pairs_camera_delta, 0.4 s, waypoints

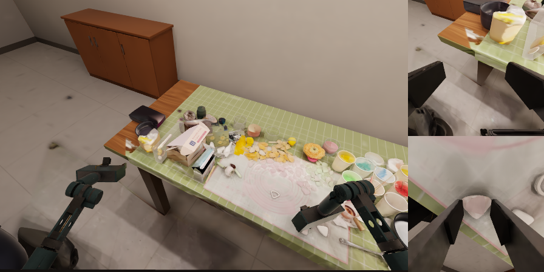R 396 356 762, 0 69 73, 95 -22 21, 36. L -402 135 878, 0 -10 99, 100 1 0, 80. Base. Camera 824, 0 -69 -73

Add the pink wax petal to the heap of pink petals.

R: position x=+0 y=+3 z=+4 rotation rx=+0.1 ry=-0.1 rz=-0.1 grip=-1 | L: position x=+0 y=+0 z=+0 grip=-1
